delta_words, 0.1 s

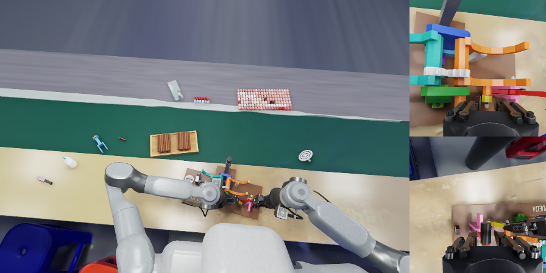R 250 1095 194, -25 97 7, -94 -26 24, 33. L 168 1166 228, 50 86 13, 86 -47 -21, 25. Camera 1256, 1 90 45, 100 -1 0

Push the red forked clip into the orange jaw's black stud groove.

R near 1 open 1 L left 3 up 12 away 5 tipaway 0 open 1
